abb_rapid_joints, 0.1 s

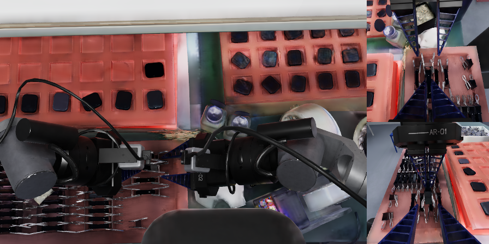R joints -36 -56 58 -119 -92 31 -141, 245 43 105, -1 89 -45, 100 0 -1, 37. L joints -25 70 -36 -131 81 57 127, 245 100 100, 0 -60 -80, -100 0 0, 9. Camera 142 9 1062, 20 0 -98, -2 -100 0
T_ROB_R: MoveAbsJ [-35.5,-56.2,57.9,-119.2,-91.6,31.0,-140.9], vmax, fine, tool0;
T_ROB_R: g_MoveTo 37.4;
T_ROB_L: MoveAbsJ [-24.9,70.2,-36.2,-130.9,81.4,57.2,127.3], vmax, fine, tool0;
T_ROB_L: g_MoveTo 9.1;

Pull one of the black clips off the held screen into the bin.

T_ROB_R: MoveAbsJ [-36.0,-55.1,58.5,-118.7,-90.3,30.8,-139.9], vmax, fine, tool0;
T_ROB_R: g_MoveTo 36.0;
T_ROB_L: MoveAbsJ [-24.9,70.3,-36.1,-130.9,81.2,57.2,127.3], vmax, fine, tool0;
T_ROB_L: g_MoveTo 0.0;
